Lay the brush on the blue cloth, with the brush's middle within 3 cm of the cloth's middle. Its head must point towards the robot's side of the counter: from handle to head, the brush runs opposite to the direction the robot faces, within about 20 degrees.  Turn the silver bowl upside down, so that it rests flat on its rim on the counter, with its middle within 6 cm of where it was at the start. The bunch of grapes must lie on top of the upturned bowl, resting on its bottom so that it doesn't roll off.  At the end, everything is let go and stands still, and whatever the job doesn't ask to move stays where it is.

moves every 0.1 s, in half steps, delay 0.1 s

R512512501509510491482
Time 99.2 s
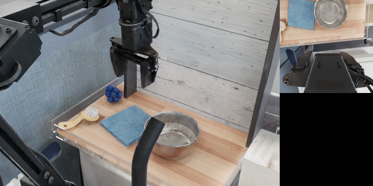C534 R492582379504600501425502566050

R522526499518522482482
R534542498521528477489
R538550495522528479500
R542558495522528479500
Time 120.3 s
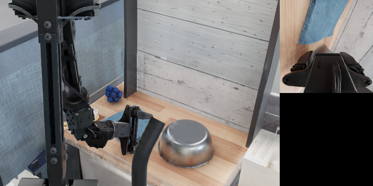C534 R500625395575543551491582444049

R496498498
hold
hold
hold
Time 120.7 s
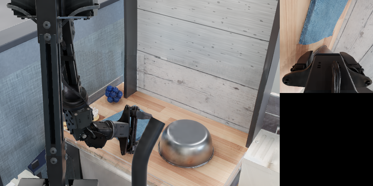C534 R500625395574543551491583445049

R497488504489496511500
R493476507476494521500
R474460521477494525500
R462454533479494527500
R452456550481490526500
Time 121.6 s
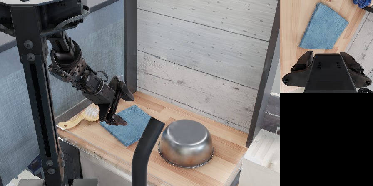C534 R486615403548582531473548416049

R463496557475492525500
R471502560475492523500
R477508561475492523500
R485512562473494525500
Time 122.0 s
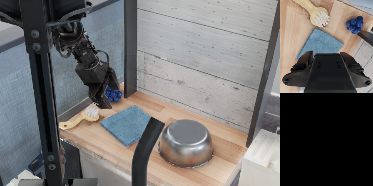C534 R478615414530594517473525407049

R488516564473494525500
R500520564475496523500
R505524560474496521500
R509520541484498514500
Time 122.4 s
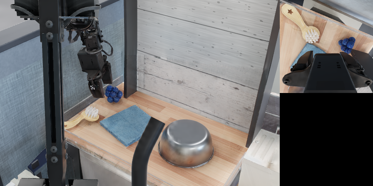C534 R475618426512599497475500403049

R514518535495500505500
R514516531
R512514533
R513514525
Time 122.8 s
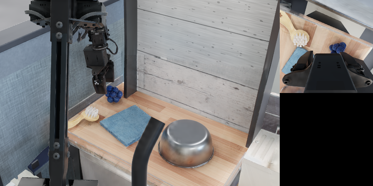C534 R475620431511599496475498403049

R513510521
R512508517
R512508517
R514510516
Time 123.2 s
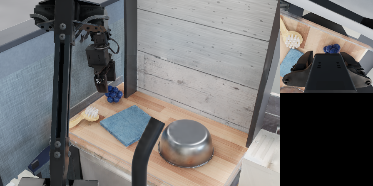C534 R476621434511599496475499403049

R514510516
R514508514
R513506508
R511504505
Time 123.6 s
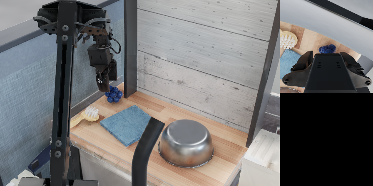C534 R477622436510599496475498403049

R510504503
R510502503
R511502505
R510502503
R506502501
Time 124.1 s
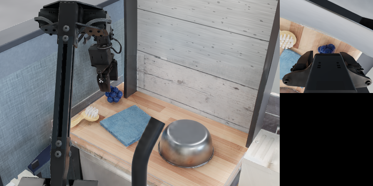C534 R477622436510599496475499403049

hold
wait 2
R504508503
R507516505
R504526502502500502500
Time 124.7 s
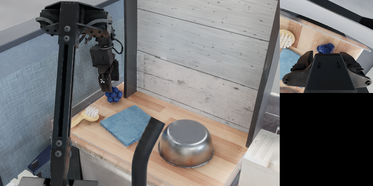C534 R478623437510599495475498403049

R502528498
R502524496
R501522494
R500522496
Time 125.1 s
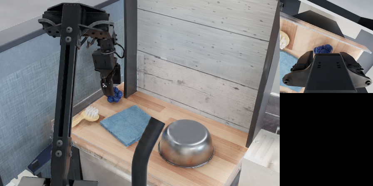C534 R479627438510599498475500403049

R500520498
R500520496
R500520496
R500520496
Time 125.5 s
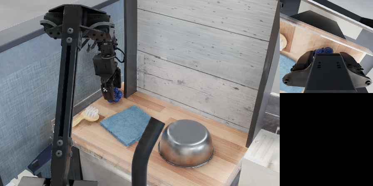C534 R479630438510599498476500403049

R500516496
R500510496
R500504498
R500504498
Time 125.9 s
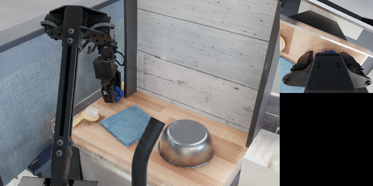C534 R479631437510599498476500403049

R500504498
R500504498
R500504498
hold
hold
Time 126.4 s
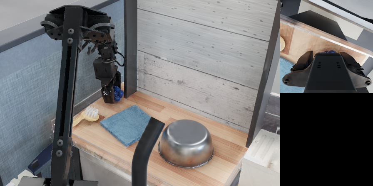C534 R479632437510599498476500403049

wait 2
R498500500500500500460
R500500500500502500460
R500500500500500500461
R500500500500500500461
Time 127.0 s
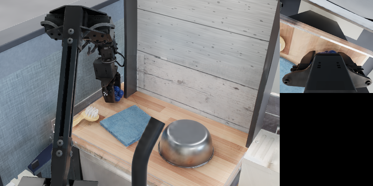C534 R479632437510599498476500403040

R500500500500500500461
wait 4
R495478489
R489456475
R492440455
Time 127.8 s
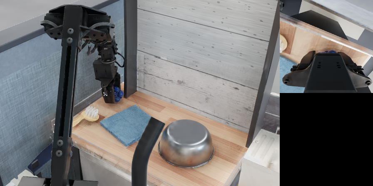C534 R479630434510599496476498403040

R497428446
R509436440502494500490
R517448442502488500490
R519462453502488500490
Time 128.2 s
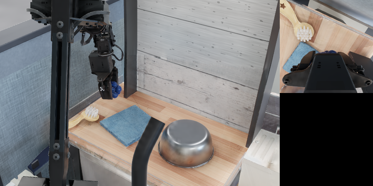C534 R479619423510599496480498402040

R527468456504486500490
R536470451504482500490
R535474455502486500490
R541478459502488500490
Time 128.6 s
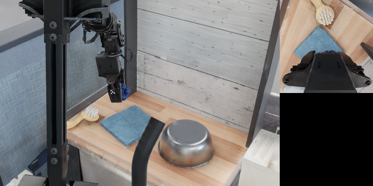C534 R486615414510599497490498400040

R547482456502482500490
R544484462502486500490
R548486464502488500490
R554490463502484500490
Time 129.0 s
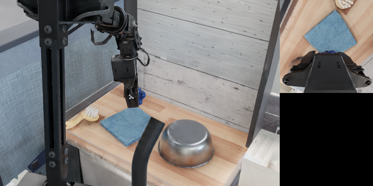C534 R494613406510599498504498400040

R550492466502488500490
R552494467502488500490
R558498467502482500490
R551498470502488500490
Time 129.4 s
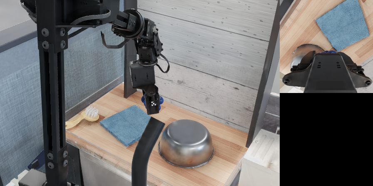C534 R505613399510600499517498401040

R549504470502492500490
R545508474502490498490
R541508475502494498490
R534508480500496500490
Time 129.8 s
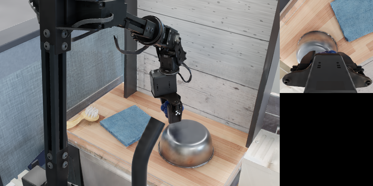C534 R514614394511599502523499403040

R526510483
R519512488
R515510490
R511508491
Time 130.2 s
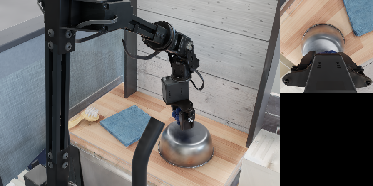C534 R519616392510599501523499403040

R511506491
R507506493
R504510498
R500514500
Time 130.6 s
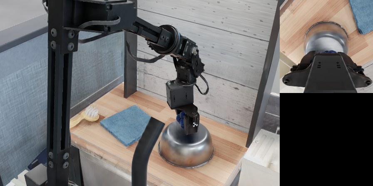C534 R520618391510599501523499403040

R498510500
R498504498
hold
hold
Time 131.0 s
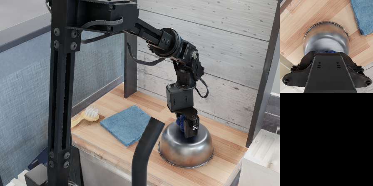C534 R520619390510599501523499403040

hold
R500500500500498500514
R500500500500498500511
R500500500500500500509
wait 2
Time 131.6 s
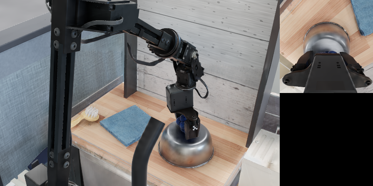C534 R520619390510599501524499403049

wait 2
R500478502
R502454504
R491442509
R480436519
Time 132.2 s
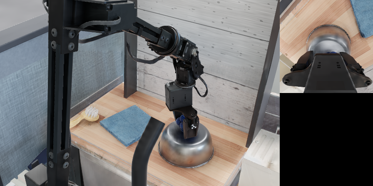C534 R519615389508600499523497403049

R454454522504496500500
R434470524504492503500
R432482520503492506500
R432490520503492506478
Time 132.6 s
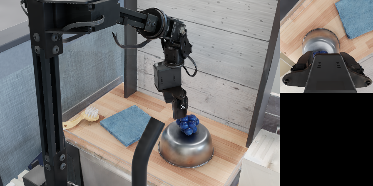C534 R509608394507600503526501403045

R426498523503490506478
R430498525503490506487
R432502524503490506500
R429508527503490508500
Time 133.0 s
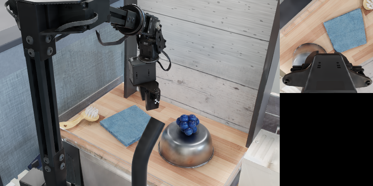C534 R498608398503600504530503405028

R434510524503490508500
R434512524503490506500
R430516523503490506500
R432518520501490508500
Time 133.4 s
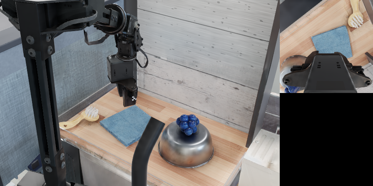C534 R484611404497600508535509407028

R432520520501490508500
R430522523501490506500
R434522520501490506500
R440522521503490506500
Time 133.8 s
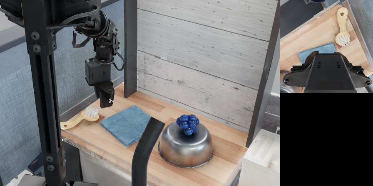C534 R473615407492599508540511409028

R450522522503494506500
R456522519501494506500
R462518517500494504500
R472510516
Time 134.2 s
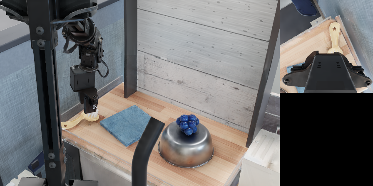C534 R465620409488599508543512410028

R479510513
R483510510
R485512508502498502500
R485510510
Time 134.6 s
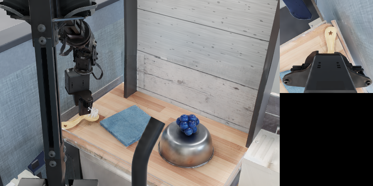C534 R463622411488599509543513410028

R487510508
R487510506
R487508508
R491504507
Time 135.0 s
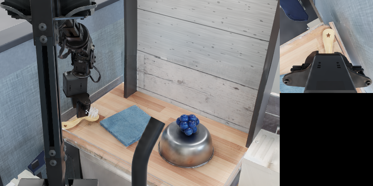C534 R461624411487599509543513411028

R493500505
R495496505
R495496505
R495496505
R495496505
R495498505
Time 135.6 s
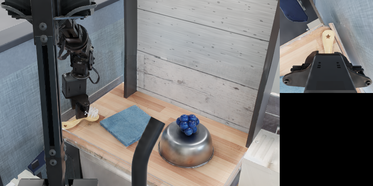C534 R461625412487599509544513411028

R498498502
hold
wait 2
R498508498
R498516496
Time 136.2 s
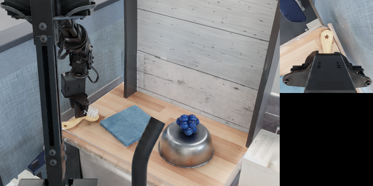C534 R460625413487599510543515411028

R497524494
R495526495
R497520494
R497520492
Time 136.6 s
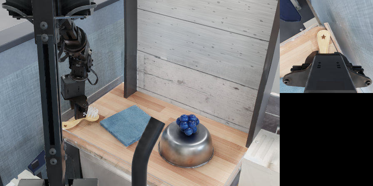C534 R460627414487598512543516411028

R497520492
R499522492
R499518490
R499518492
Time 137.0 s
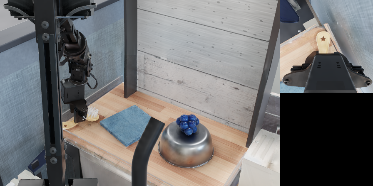C534 R459630414487598512542516411028

R499518492
R499514492496496500472
R499508492496496500472
R499506492496500500481
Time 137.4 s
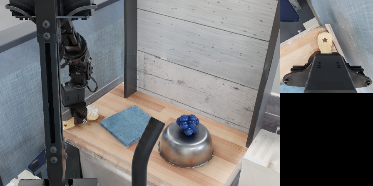C534 R459631414487598511545516412020

R499506492498500500481
R499506492498500500481
R499506494
R499504494
R499504494
R500504496
R500504496
R500502496
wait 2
R500502496
hold
R505484495
R511468491
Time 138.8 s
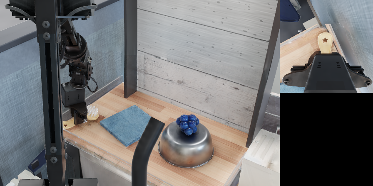C534 R459631413487598511545516412019

R526450497498516498490
R541436507497532494490
R554438516501536492490
R564448514501538492490
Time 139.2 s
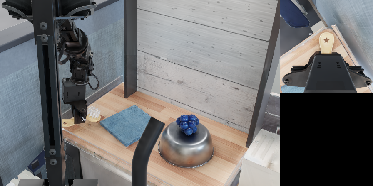C534 R464625409490599504524507403019

R572466513501538492490
R576476513501538492490
R578486511499540492490
R578490511497540492490
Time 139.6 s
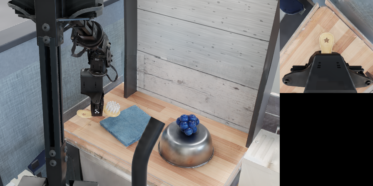C534 R475622410494600504500504400019

R576496509497538494490
R571502507497534494490
R553498508499522494490
R543498509497524494490
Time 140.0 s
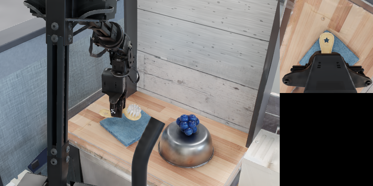C534 R486624409497600501477500403019

R541498507496534497490
R533496508500522496490
R523490507502554496490
R515488508502594496490
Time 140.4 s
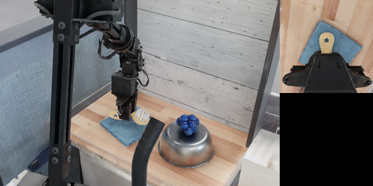C534 R488626409497600498440496420019

R515488508503606496490
R515488508503608494490
R515486508503608494490
R515486508503606494490
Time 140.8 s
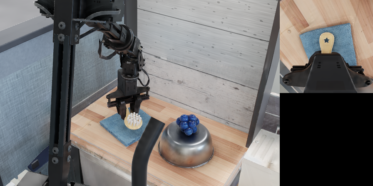C534 R488626410497600498402496480018

R515486508503606496490
R513486508503606496490
R509496509505568489490
R507504507504524483490
